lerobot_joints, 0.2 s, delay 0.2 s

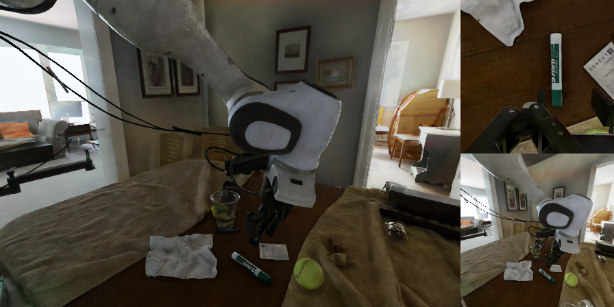R joints -10 24 -14 -112 26 125 51, 555 -166 116, -1 31 -95, 100 1 0, 52. Camera 203 -454 440, 64 72 -27, 75 -66 0
{"j1.pos": -9.6, "j2.pos": 23.9, "j3.pos": -13.7, "j4.pos": -112.5, "j5.pos": 25.9, "j6.pos": 124.6, "j7.pos": 50.5, "grip.pos": 60}

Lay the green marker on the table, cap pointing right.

{"done": true}
